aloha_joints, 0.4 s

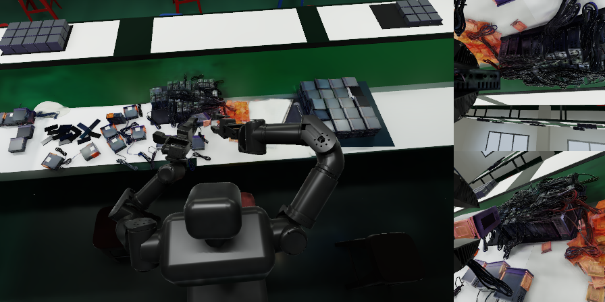R joints 53 -146 -53 -115 112 -25 13, 564 -7 226, 67 50 -54, -68 14 -72, 38. L joints -34 33 -42 -124 122 -35 56, 577 82 216, 86 -34 -39, 38 -11 92, 28. Camera -140 -38 1232, 48 -2 -88, -8 -100 -2
[-0.596, 0.575, -0.729, -2.172, 2.124, -0.606, 0.974, 0.29, 0.917, -2.547, -0.929, -2.006, 1.957, -0.428, 0.224, 0.40]

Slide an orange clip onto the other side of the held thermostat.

[-0.510, 0.730, -0.737, -2.197, 2.110, -0.421, 0.712, 0.00, 0.960, -2.583, -0.981, -1.972, 1.694, -0.519, 0.363, 0.41]
